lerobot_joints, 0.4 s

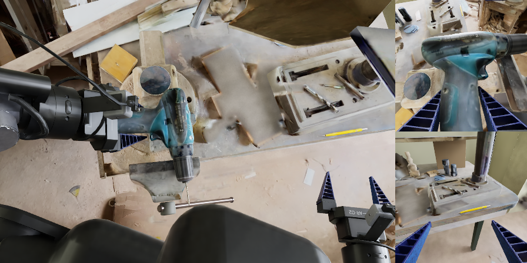R joints 41 -54 -9 -133 -22 3 -65, 347 -327 121, 93 24 -27, 26 -97 2, 103. L joints 8 58 27 -146 96 72 117, 274 159 196, 35 -69 -63, -91 -41 -7, 57. Camera 129 63 859, 25 -2 -97, 34 -93 11
{"right_j1.pos": 41.1, "right_j2.pos": -54.1, "right_j3.pos": -8.6, "right_j4.pos": -133.0, "right_j5.pos": -22.1, "right_j6.pos": 2.8, "right_j7.pos": -65.5, "right_grip.pos": 100, "left_j1.pos": 8.2, "left_j2.pos": 58.5, "left_j3.pos": 26.6, "left_j4.pos": -145.7, "left_j5.pos": 95.6, "left_j6.pos": 71.8, "left_j7.pos": 117.2, "left_grip.pos": 55}

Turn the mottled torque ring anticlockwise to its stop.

{"right_j1.pos": 35.7, "right_j2.pos": -57.8, "right_j3.pos": -7.4, "right_j4.pos": -136.6, "right_j5.pos": -29.5, "right_j6.pos": 12.0, "right_j7.pos": -58.4, "right_grip.pos": 100, "left_j1.pos": 5.8, "left_j2.pos": 61.1, "left_j3.pos": 31.4, "left_j4.pos": -145.2, "left_j5.pos": 99.6, "left_j6.pos": 72.9, "left_j7.pos": 110.5, "left_grip.pos": 15}
